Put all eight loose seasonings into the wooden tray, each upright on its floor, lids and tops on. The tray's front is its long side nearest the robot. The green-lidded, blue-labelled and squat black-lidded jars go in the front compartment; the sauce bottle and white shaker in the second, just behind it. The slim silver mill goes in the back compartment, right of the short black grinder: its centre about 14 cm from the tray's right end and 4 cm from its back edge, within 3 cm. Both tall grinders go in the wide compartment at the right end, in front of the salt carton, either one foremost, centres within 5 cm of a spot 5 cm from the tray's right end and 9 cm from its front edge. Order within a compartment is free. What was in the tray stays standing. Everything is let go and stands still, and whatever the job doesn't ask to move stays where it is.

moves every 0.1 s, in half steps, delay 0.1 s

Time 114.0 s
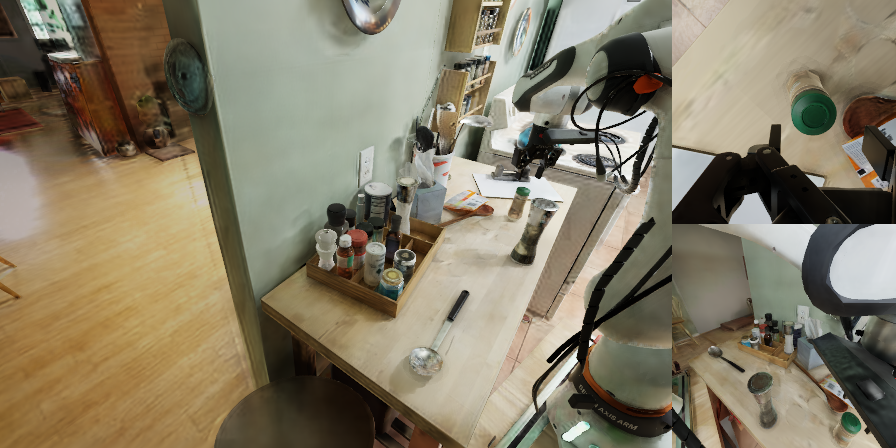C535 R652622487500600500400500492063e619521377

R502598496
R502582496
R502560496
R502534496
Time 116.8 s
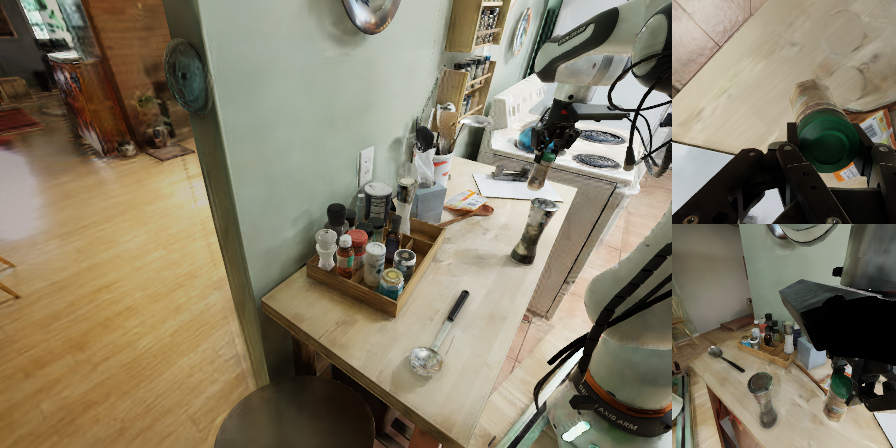C535 R651600474497600501401497488041e619511360

R506484498498508494490
R508480499498508494490
R506478502500506494490
R504480502
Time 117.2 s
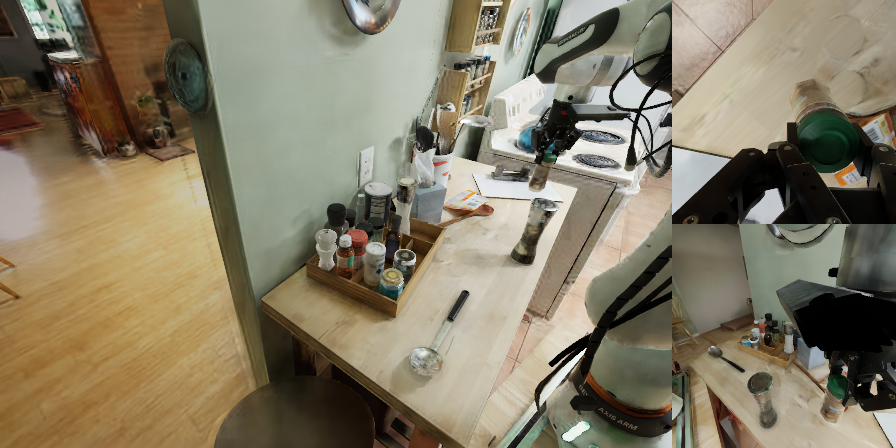C535 R651600472499600500400499490041e619510359

R502484504
R502490502
R502496502
hold
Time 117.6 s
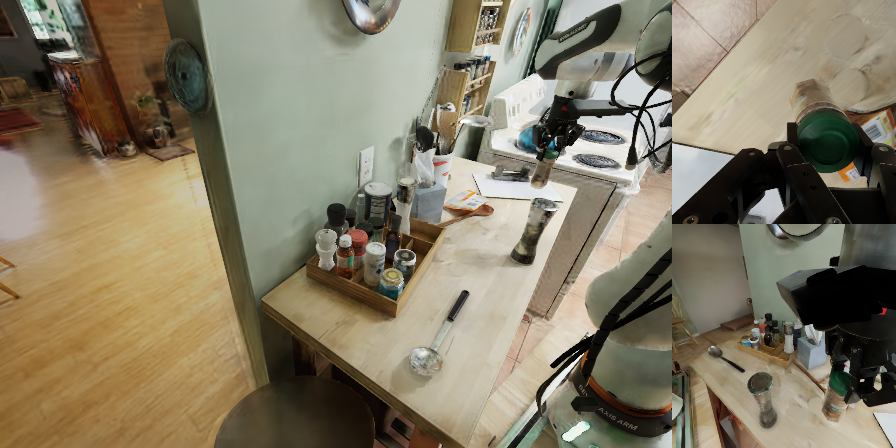C535 R651598473500600500400500492041e619510358

hold
R500504502
R500504502
R500504502
R500504502
R500504502
R500504502
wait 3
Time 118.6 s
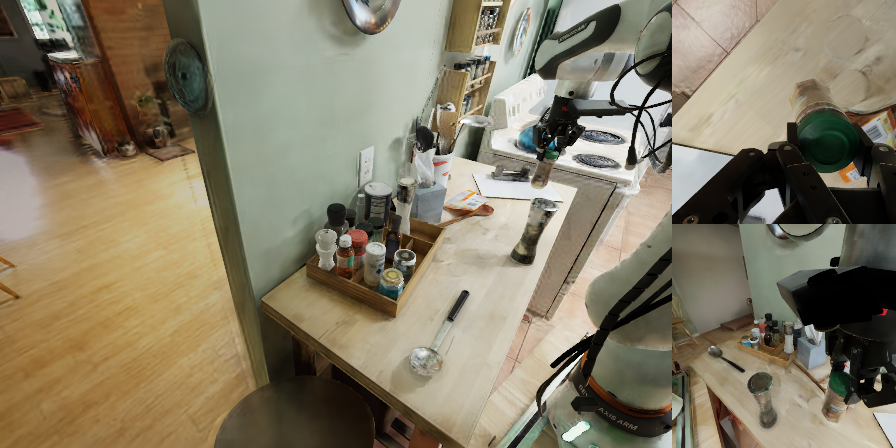C535 R652598472500600500400500492041e619510358

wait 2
R472504502500494502490e496498498
R398518499500478502490e483494485
R292538483500456504490e469486464
R187560446500432506490e457476437
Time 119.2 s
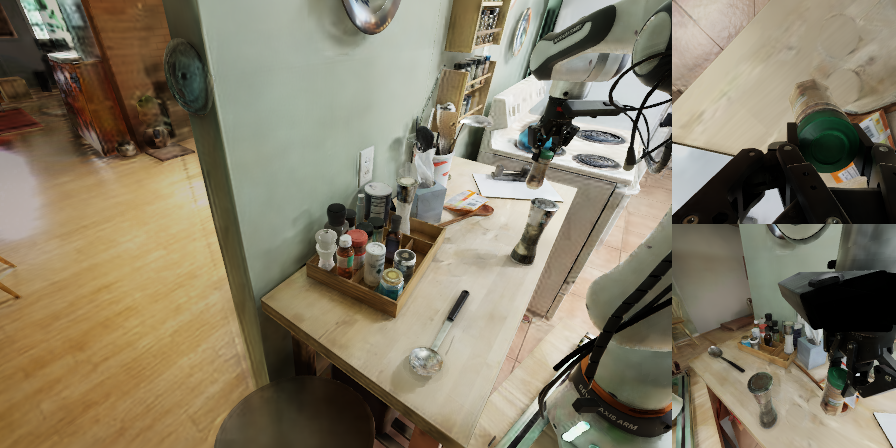C535 R645599473500600499401500487041e617510358

R249548442502444504490e469478438
R224552392502434504490e474472414
R218556340504426504490e486470395
R295540360506442504490e497474408
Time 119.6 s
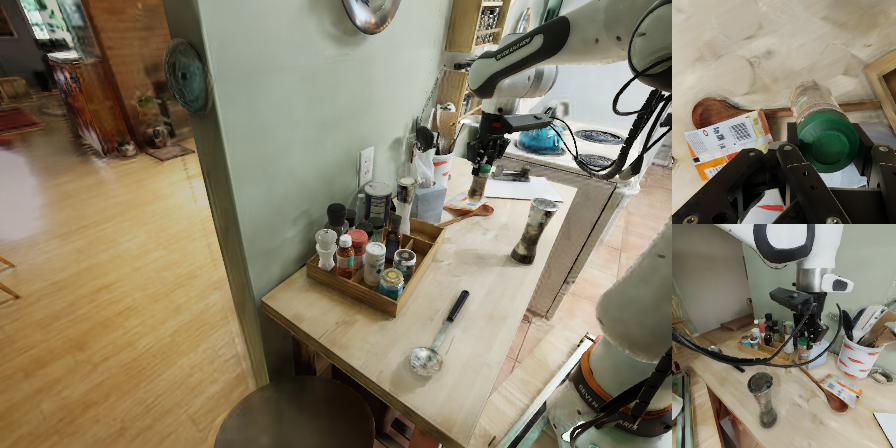C535 R599608466499600497410498456041e610509353

R289546323506434502490e505474397
R315546303508432501490e512478395
R377534346508448501490e516482415
R401532351508452501490e522486420
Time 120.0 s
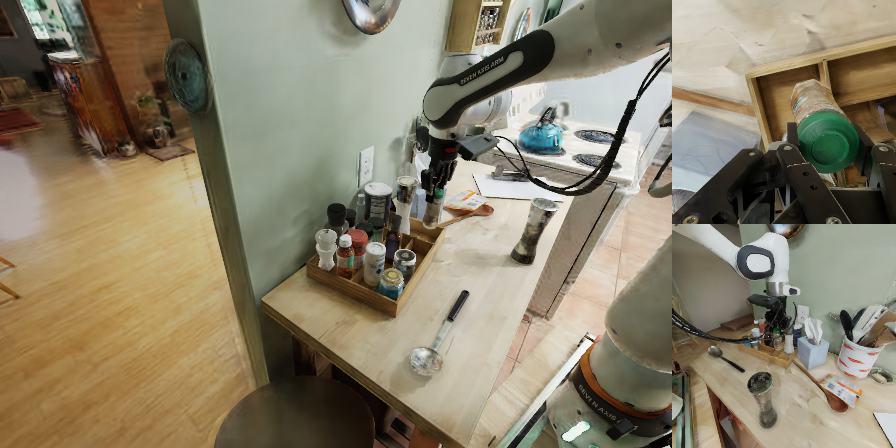C535 R562616442500600497430498429041e608506343

R448522389508464501490e523490436
R479512427506476502490e523492452
R499504460504486502490
R511498483504492504490
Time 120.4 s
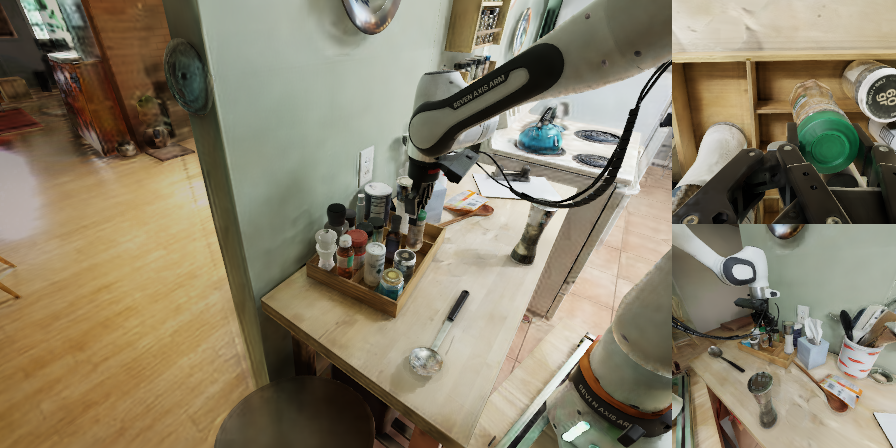C535 R550620426501600498443499418041e608505336

R514498493504494504490
R514498495504496504490
R514498495504496504490
R512498495
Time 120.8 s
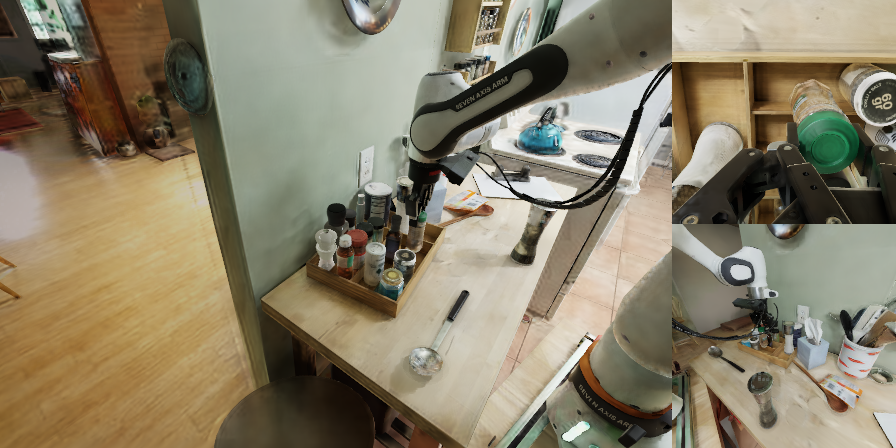C535 R550620425501600499444500417041e609504335

R510496495
R504498498
R500498498
R498500500
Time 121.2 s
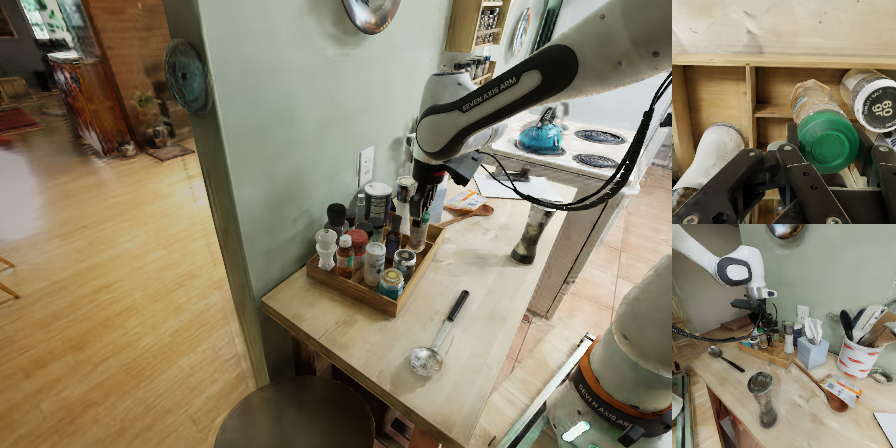C535 R552620424500600500445500416041e611504333

hold
R496502502
R496502502
R496502502
R498502502
R498502502
R498502502
R496502502
R496510504
R496520506
R496518506
R498514504
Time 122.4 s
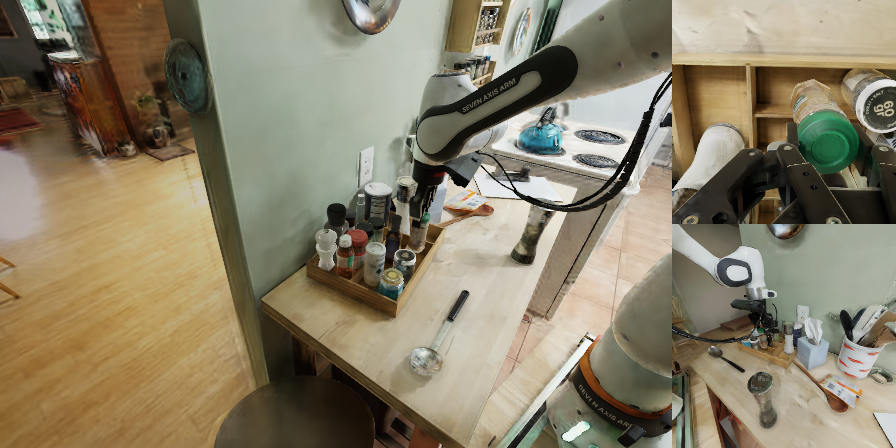C535 R552621425500600500445500416041e610504333

R498506502
hold
R498520500
R498540500
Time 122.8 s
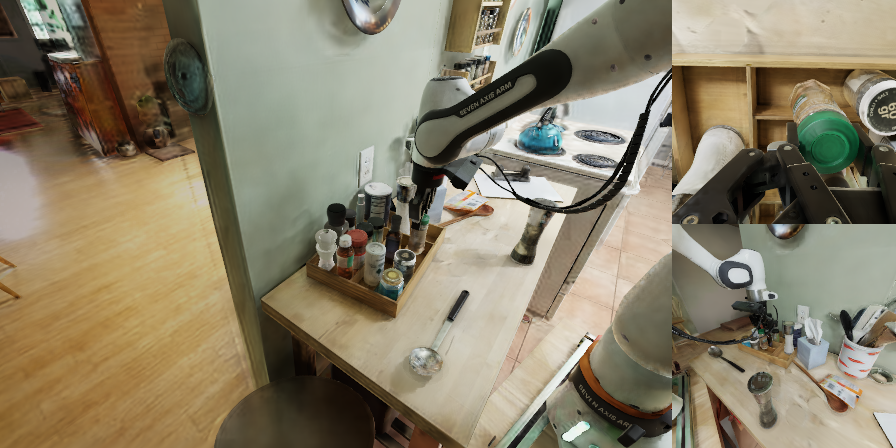C535 R552622425500600500445500416041e609504334

R500560500
R500572498
R500562496
R500546496
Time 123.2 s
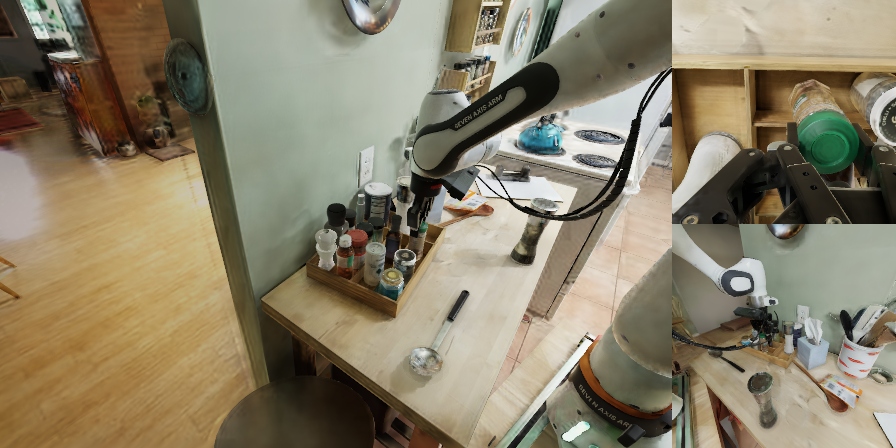C535 R552631425500600500445500417041e607505338

R500526496498500500514
R498510496500500500512
R498502496500500500512
R498500496500500500506
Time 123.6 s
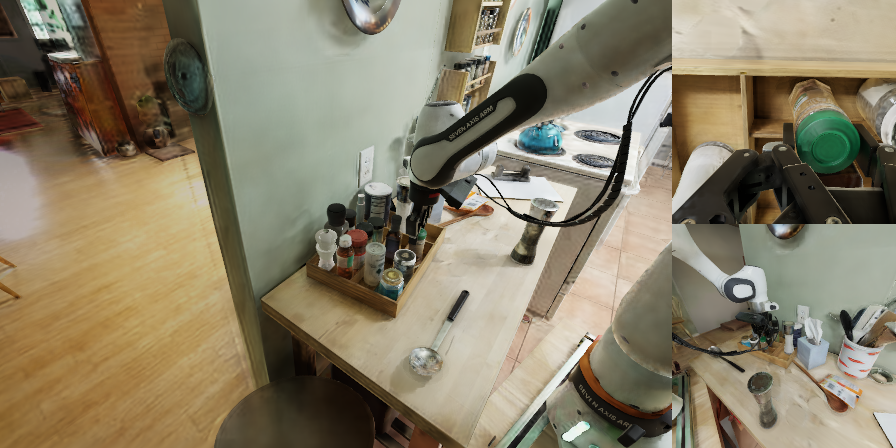C535 R552634426500600500445500417050e605506340

R500500494
R500500494
R500500494
R500500494
R500500496
R500500496
R502500496
R502500496
hold
R502458498
R502416498
R520384499500500500535
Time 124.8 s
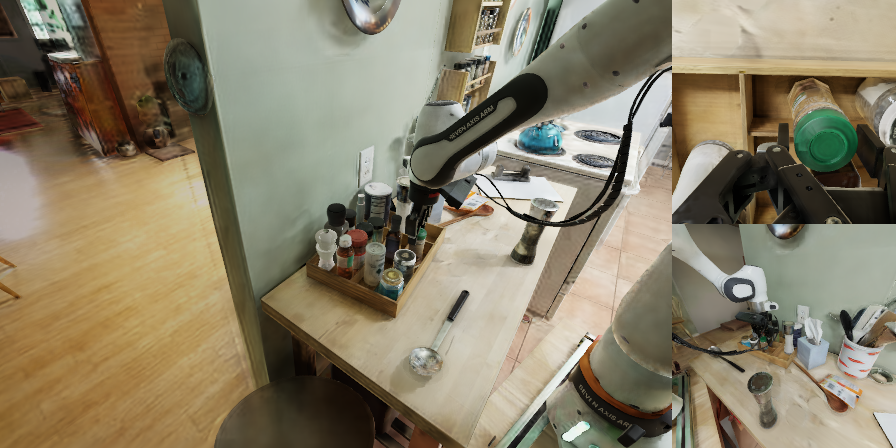C535 R552633425500600500445500416053e606505339

R538366501500500500535
R538400503500500500532
R532440504498500500523
R520478503498498498514
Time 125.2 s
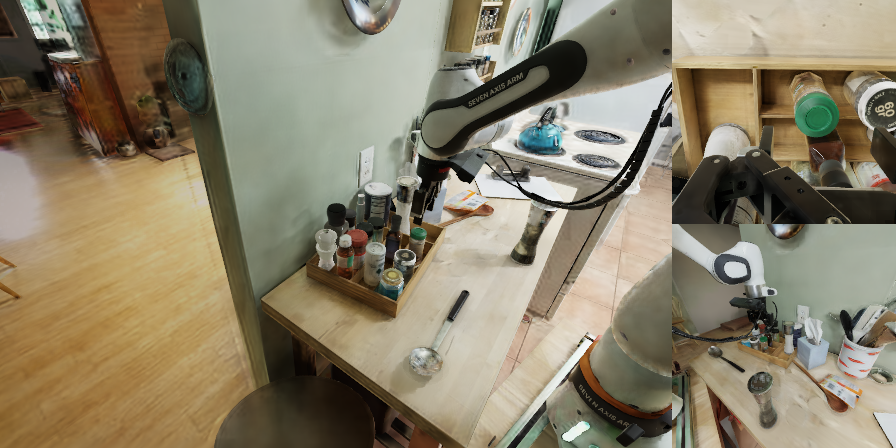C535 R554616425499600501444500417079e612504331

R512498503
R510504503
R508504503
R508504505
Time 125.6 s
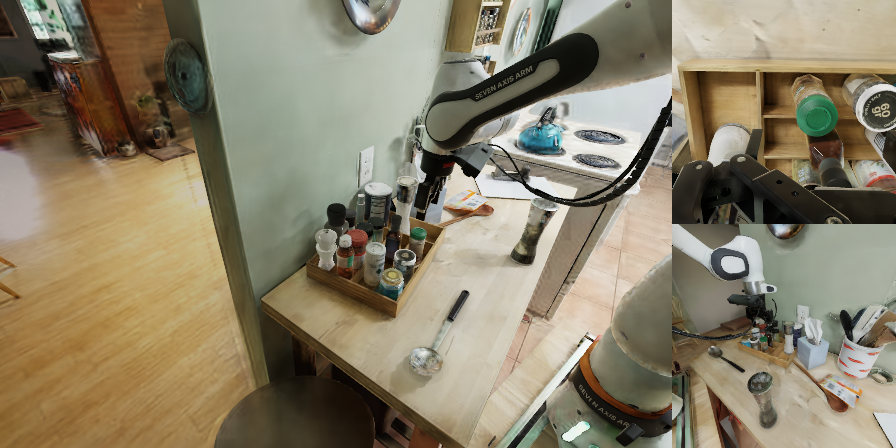C535 R556615425499600501445500417088e614504329

R505502508
R503500508
R500498506
R498498506
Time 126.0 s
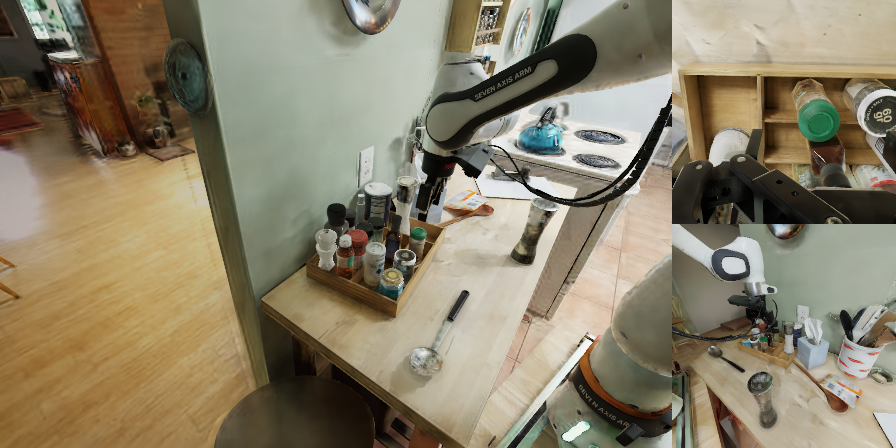C535 R556615425499600500445499416088e613504329

R500498504
hold
hold
hold
